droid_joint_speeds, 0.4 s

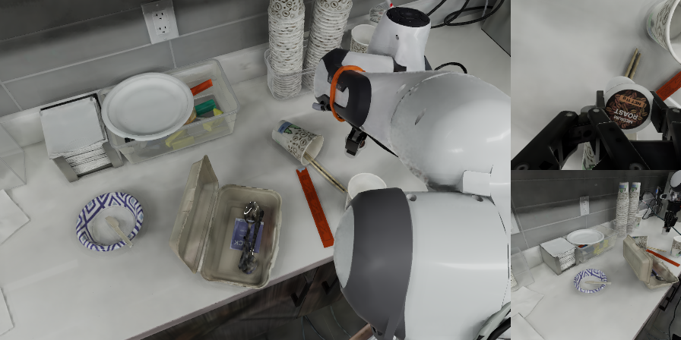R joints -40 5 -4 -123 3 127 -69, 402 -375 142, 1 3 -100, -40 92 2, 45. Camera 99 131 907, 42 -31 -85, -58 -81 0

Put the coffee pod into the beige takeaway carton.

[0.23, -0.44, 0.25, -0.52, 0.04, 0.08, 0.11, 0.95]
